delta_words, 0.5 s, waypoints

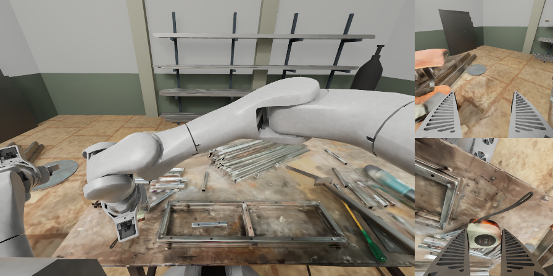R -242 477 376, -22 87 45, -90 0 -43, 71. L -630 403 484, -60 44 67, 75 3 66, 119. Base. Camera 565, 0 46 89, 100 -1 0

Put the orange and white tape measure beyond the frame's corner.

R right 187 down 4 away 45 cw 20 tipright 1 close 41 L right 0 B500500500
